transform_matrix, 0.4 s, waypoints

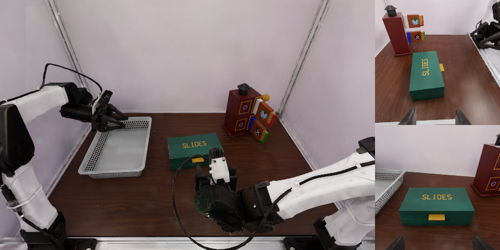R 176 -63 199, 97 16 -18, 17 -99 1, 70. L 332 243 260, 1 -96 -29, -100 -1 0, 42. Camera -176 10 659, 77 0 -63, 0 -100 0
right matrix: 0.171 0.169 0.971 0.176 0.042 -0.985 0.165 -0.063 0.984 0.012 -0.175 0.199; gripper: 0.070
left matrix: 0.006 -1.000 0.010 0.332 -0.287 -0.011 -0.958 0.243 0.958 0.003 -0.287 0.260; gripper: 0.042

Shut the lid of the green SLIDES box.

right matrix: 0.181 0.169 0.969 0.177 0.028 -0.986 0.166 -0.059 0.983 -0.003 -0.183 0.203; gripper: 0.069
left matrix: 0.006 -1.000 0.009 0.332 -0.287 -0.011 -0.958 0.243 0.958 0.003 -0.287 0.260
